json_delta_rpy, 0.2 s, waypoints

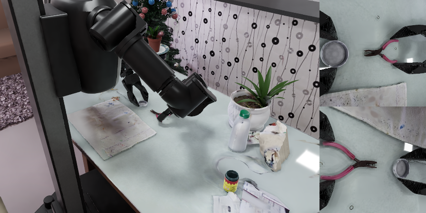R 317 -42 6, -14 56 -82, 97 25 0, 69. L 294 126 12, 5 -70 -71, -100 -8 0, 48. Camera -358 -986 803, 48 70 -53, 82 -57 0

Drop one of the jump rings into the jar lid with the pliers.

{"right": {"position": {"x": 0.7, "y": -0.4, "z": 1.0}, "grip": 0.69}, "left": {"position": {"x": 0.0, "y": 0.2, "z": -0.1}, "grip": 0.43}}
